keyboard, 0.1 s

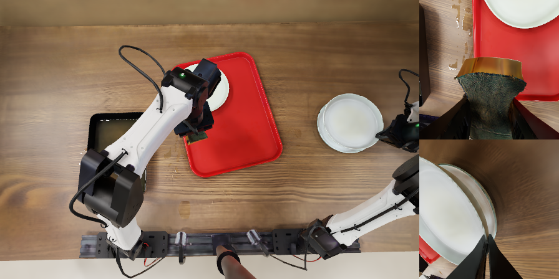R 518 836 276, -35 91 20, 78 40 -49, 3. L -42 758 272, 1 100 0, 95 -1 32, 45. Camera 894, 0 95 30, 100 0 0

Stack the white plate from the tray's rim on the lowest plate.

R> f3 x3 L> x4
